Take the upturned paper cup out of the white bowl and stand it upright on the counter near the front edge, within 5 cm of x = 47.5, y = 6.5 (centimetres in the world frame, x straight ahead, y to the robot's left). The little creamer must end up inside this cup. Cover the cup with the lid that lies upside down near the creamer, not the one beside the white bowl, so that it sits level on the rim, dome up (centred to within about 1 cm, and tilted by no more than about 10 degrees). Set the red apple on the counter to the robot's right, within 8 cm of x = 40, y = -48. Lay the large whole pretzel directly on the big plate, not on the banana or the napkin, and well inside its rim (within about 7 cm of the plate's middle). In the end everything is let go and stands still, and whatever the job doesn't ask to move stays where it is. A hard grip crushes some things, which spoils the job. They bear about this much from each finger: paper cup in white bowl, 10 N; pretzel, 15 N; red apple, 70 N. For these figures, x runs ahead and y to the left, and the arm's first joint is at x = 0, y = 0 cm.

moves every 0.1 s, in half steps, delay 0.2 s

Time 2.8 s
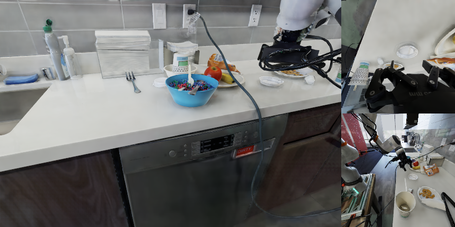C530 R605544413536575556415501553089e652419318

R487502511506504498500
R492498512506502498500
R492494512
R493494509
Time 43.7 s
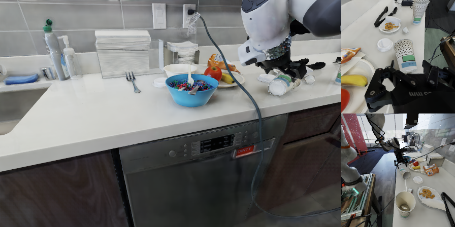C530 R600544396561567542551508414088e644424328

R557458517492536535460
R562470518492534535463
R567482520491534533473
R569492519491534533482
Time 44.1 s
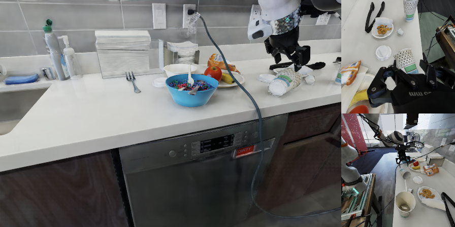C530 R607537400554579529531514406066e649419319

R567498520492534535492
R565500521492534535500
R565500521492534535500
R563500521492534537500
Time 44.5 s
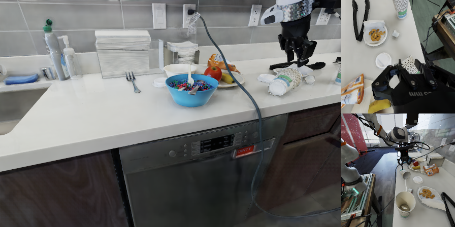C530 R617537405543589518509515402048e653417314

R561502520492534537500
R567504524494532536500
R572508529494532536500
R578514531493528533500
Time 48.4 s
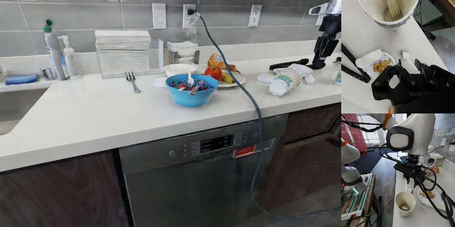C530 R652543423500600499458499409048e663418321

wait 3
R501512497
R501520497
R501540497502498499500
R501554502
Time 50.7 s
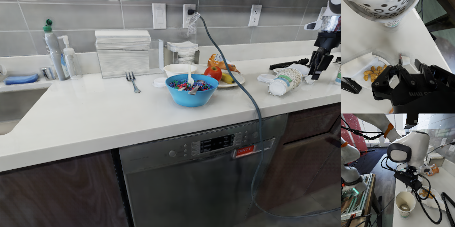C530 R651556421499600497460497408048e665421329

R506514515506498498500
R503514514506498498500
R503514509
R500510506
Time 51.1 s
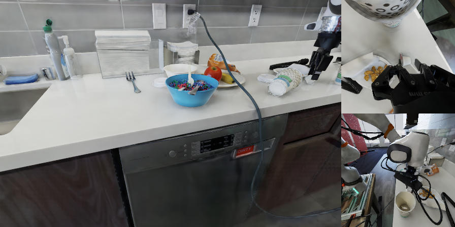C530 R652557422499600499461498408048e665421329

R499506503
hold
R496498501
R498496501
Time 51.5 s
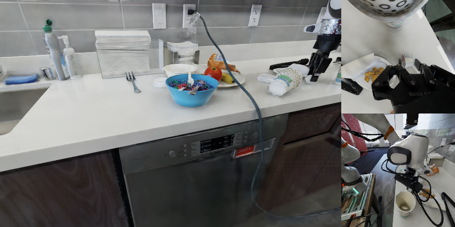C530 R652559423499600500461500408048e665422330

hold
hold
hold
hold
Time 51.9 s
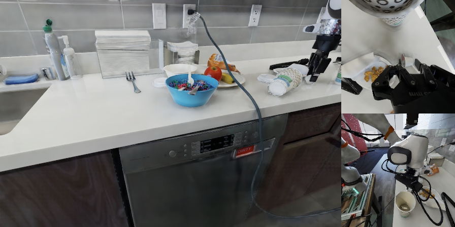C530 R652559423500600500461500408048e665422331

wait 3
R500496500500500500462
R500496500500500500462
R500498500500500500465
R500500500500500500475
R499500498500500500482
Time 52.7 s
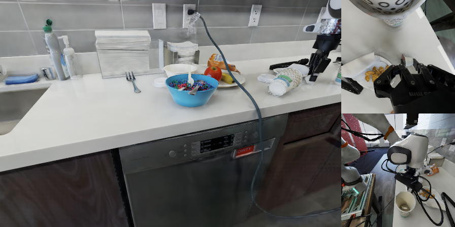C530 R652558423500600500461500408032e665422330

R499500498500500500482
R499500498500500500482
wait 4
R499492498
R499484498497502499490
R497470497495508498490
R493458494491514499490
R486448492482524498490
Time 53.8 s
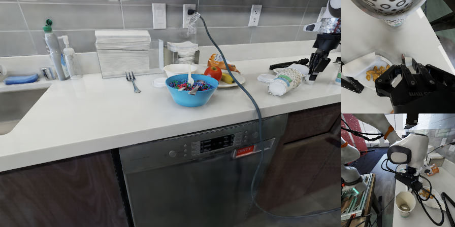C530 R652557423500600500460500408028e665421329

R480446492478532498490
R475452494474540499490
R470460494472544500490
R466474495470546500490
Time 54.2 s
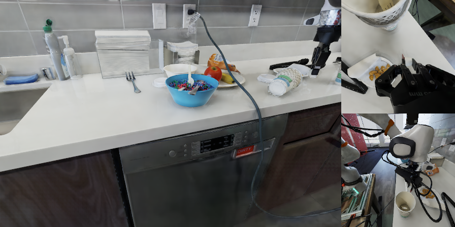C530 R651549422503600493447495415028e664420328

R464486496468546501490
R461500499467548504490
R460508500467548504490
R460512502467548504490
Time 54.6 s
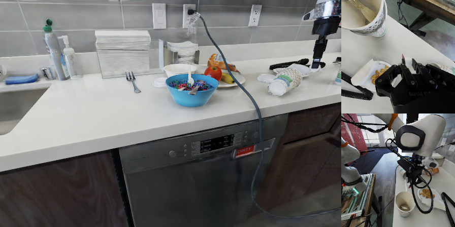C530 R647544420502598480429487431028e664421330

R458512503467548502490
R458510503467548502490
R456508503467548504490
R456506503467548504490
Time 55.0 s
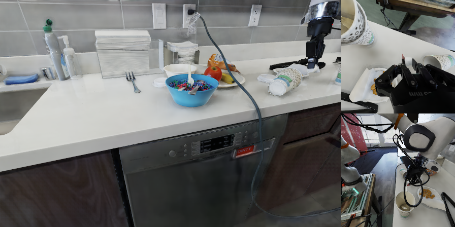C530 R644545418498595469416481449028e664424336

R458506503467548504490
R458504503467548502490
R458504501467546502490
R458504503467546504490
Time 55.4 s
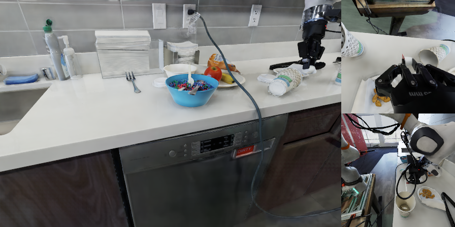C530 R639545417490590458406478474028e665428342

R458502503467548504490
R461502504467548504490
R465502502467548504490
R465502504467546504490
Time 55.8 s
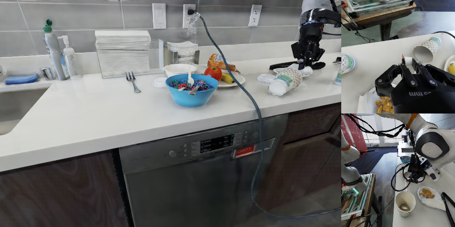C530 R634546416479583448403478504028e666432348

R467502504467546504490
R467502504467548504490
R469500503467548504490
R472498504467548504490
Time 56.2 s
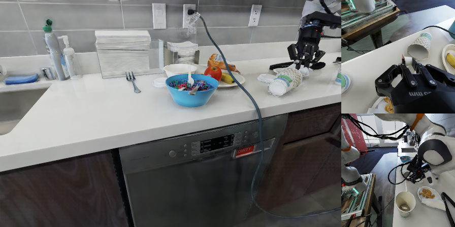C530 R631547416467576444406482530028e667435351

R472498504467548504490
R472496504467548504490
R474496503468548505490
R475496503470546505490
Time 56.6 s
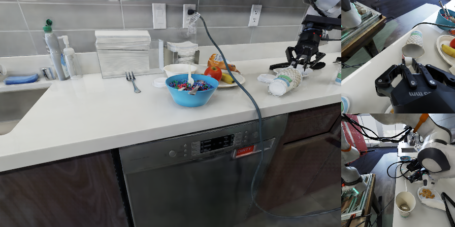C530 R628547415457570443414488551028e668436353

R478496499472544506490
R482496496477534506490
R483496495481528507490
R487496499488518507490
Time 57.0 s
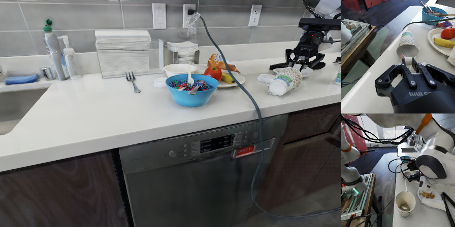C530 R625547416445563446429498570028e669437354

R489496500492512507490
R490496502494508507490
R492496501496506508490
R492496501496506508490
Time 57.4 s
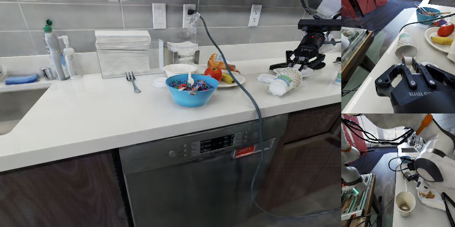C530 R625547415442562446433501574028e669437354

R494498500496504508490
R496498501498502505490
hold
hold
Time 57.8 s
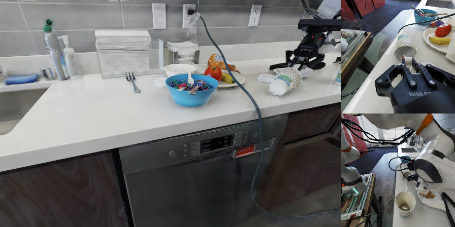C530 R624547416439560447435501576028e670437354

R497498499
hold
hold
hold
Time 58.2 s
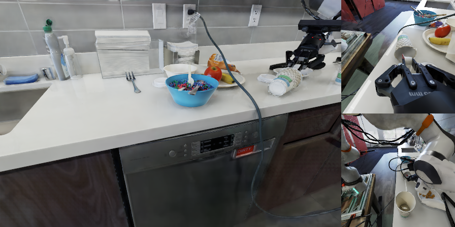C530 R623547415439559447435501576028e670438354

hold
hold
R500506500
R497512497
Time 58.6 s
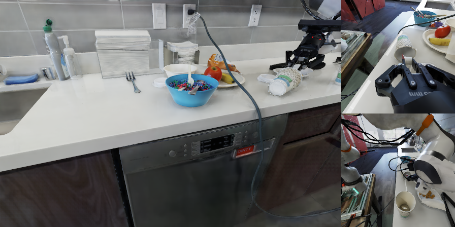C530 R623547415439559447435500576028e670438354

R490524489
R483534483
R474540476
R468542471
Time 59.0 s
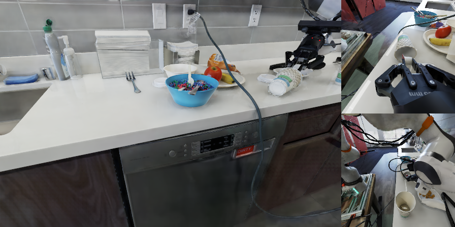C530 R623548414439558446434500575028e670438355

R465536468503504497490
R463530469505504496490
R463524469505504496490
R468518471507504495490
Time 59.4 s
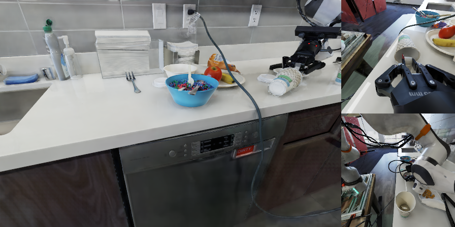C530 R618553410438556445434501575028e669439356

R473514474506502493490
R480510475506502493490
R483508478508502493490
R486506480508504493490
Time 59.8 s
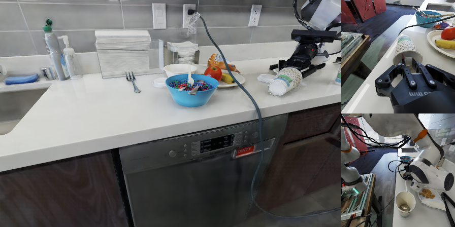C530 R614555407438555444434501575028e668439356

R487506481508504493490
R489506481506504493490
R489506483506502493490
R493508486506502493490
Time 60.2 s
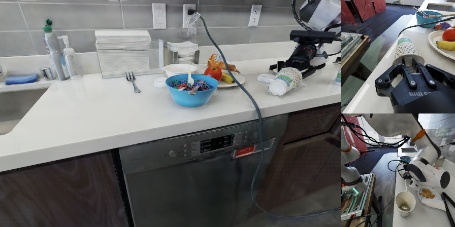C530 R611555405438555445434501575028e667438355

R494506489508502493490
R497506492508504493490
R497506492508504493490
R499504492506504493490
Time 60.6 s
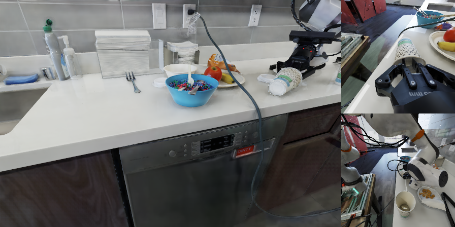C530 R611555404438555445434501575028e667437354

R499504492506502493490
R499502492506502493490
R500502496505502496490
R503500497
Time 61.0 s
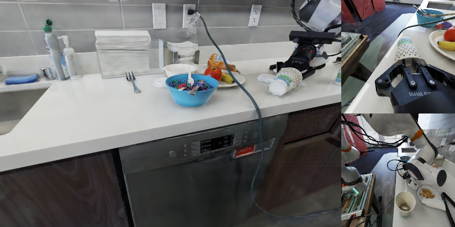C530 R610556404438558446434500575028e666436353

R504500500
R504502500
R501504504
R499504503
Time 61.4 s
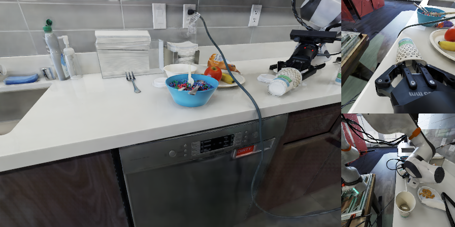C530 R610555403439559448435500576028e666435351

R497502503
R496502501
R499502503
R499502503
R499502503
R499502503
R499502503498500501514
R499502503498500501507
R500502504498500501507
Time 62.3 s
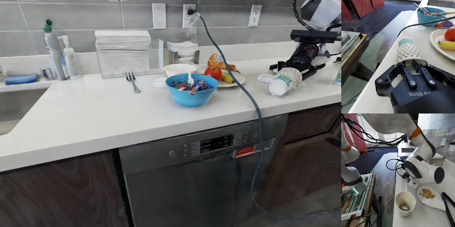C530 R610556403439559448435500576028e666435351

R500500504
R500498504
hold
hold
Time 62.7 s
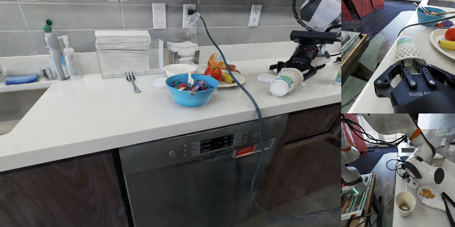C530 R610556403438559448435500576034e666435352

hold
hold
hold
hold
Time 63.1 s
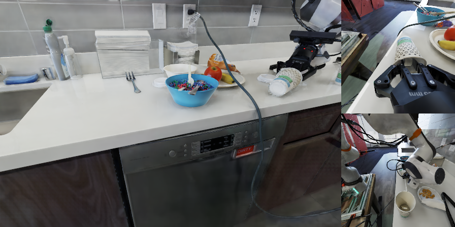C530 R610556404438559448435500576034e666435352

R504496500
R508496505
R520494514
R529492521
R540490528
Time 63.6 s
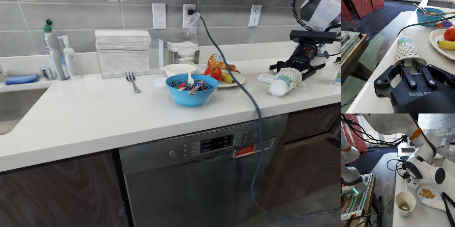C530 R611556404438559448435500576034e666435352

R549490533
R550484531501496497500
R547480530502496495500
R534466517505496490540
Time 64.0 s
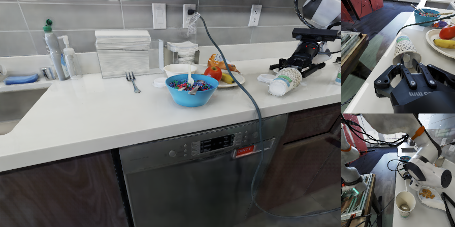C530 R615553409437558449436499577034e667436353

R522454507509496484540
R511446494512496481538
R503438484515496477529
R501448478513498478520
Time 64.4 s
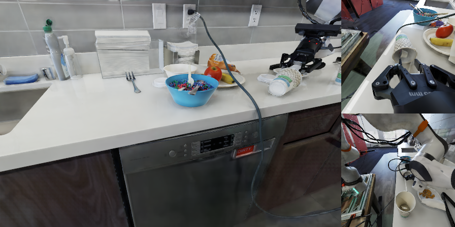C530 R618549413439561450436498577055e667435351

R501462474511498479512
R507484474509500484500
R511500479508500486500
R513510483505500490500
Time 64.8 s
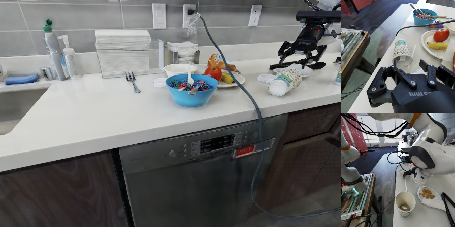C530 R617540413443567452435499576075e666430346

R512512487505500490500
R511512490505500490500
R511510490505500490500
R507506491504500492500
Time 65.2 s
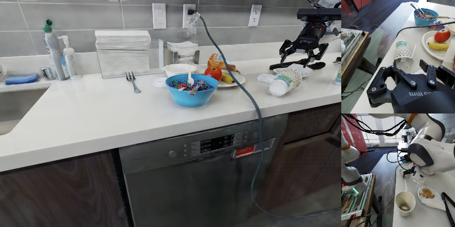C530 R617541412444567452435499576075e665429344

R503502490504500494500
R500498494
R500498496
hold
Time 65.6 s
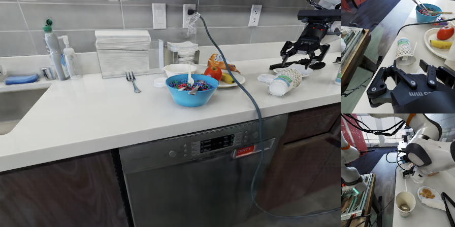C530 R618542410446571454435500576075e665428343

hold
R501502504
R500502504
R500502504
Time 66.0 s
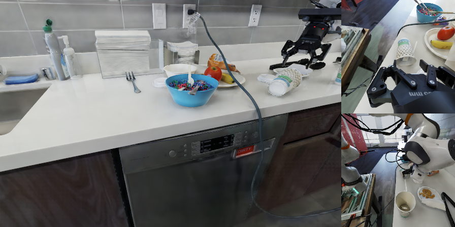C530 R618541410447571454435500576075e665427341

R500502504
R500502504
R500502504
R493502498
R487502494
R473502480
R458502468
R449504459498498501500
R445500456
R455500463
R466500472
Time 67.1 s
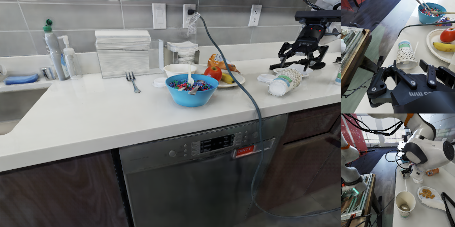C530 R613543406449571452433501574075e663427341

R480504482501506504500
R487506488501506504500
R490510491501506504500
R489514493
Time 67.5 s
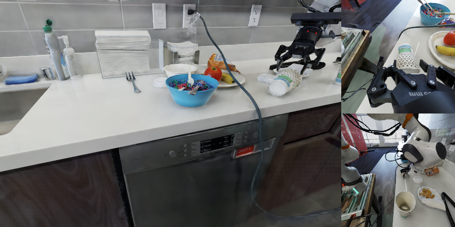C530 R610545403449571452432502574075e662427340

R488514496
R488516496
R487512499502502506500
R487512499500500506500
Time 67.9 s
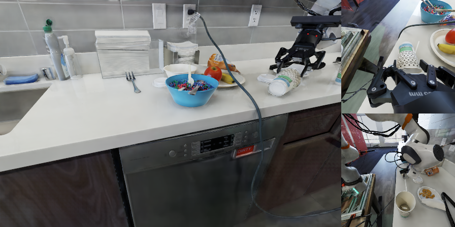C530 R610548402449572453434502575075e662427340

R487514499500500506500
R487514500501500508500
R487516500503500508500
R487514500503500508500
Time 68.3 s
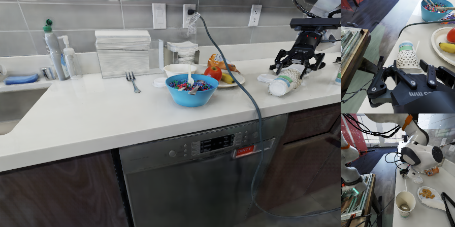C530 R610549402449572452434503575076e662427341

R488514502502500506500
R488514502502502506500
R488514502502502506500
R488514502502502506500
R488514502502502506500
R489514500502500506500
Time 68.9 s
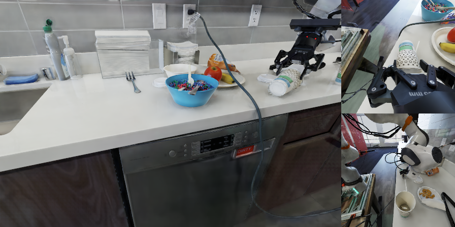C530 R610549402449572452434502575076e662427341

R492514501
R496512500
R496512500
R497512499
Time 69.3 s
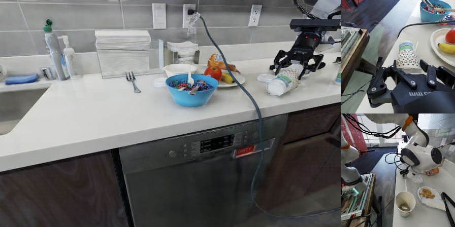C530 R609549402447571453434501575076e662427341

R497512499
R497512499
R497512499
R497512499
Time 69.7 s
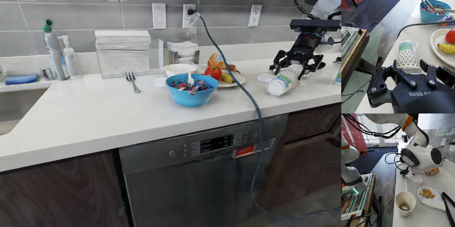C530 R609550402447571453434500575076e662427341

R497512499
R497512499
R497512499
R497512499
R497508499
R497504499
R497496499
R497486499
R495474498504500494500
R495460498507500491500
R492448495516500479500
R492434490519502472500
R493426481526502461500
R495422474530500455500
R495424470533502451500
